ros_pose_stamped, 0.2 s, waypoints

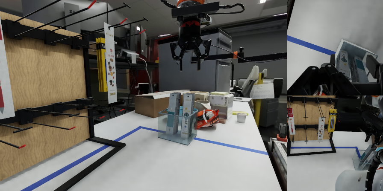R 339 -137 290, -7 14 -99, 95 32 -2, 53. Camera 191 398 267, 54 -83 -13, -84 -54 -2
pose: {position: {x: 0.3385, y: -0.1369, z: 0.2899}, orientation: {x: -0.581, y: -0.810, z: -0.038, w: 0.069}}
gripper: {position: 0.0530}

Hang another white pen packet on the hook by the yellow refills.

pose: {position: {x: 0.3551, y: -0.1618, z: 0.2685}, orientation: {x: -0.645, y: -0.758, z: -0.061, w: 0.073}}
gripper: {position: 0.0535}
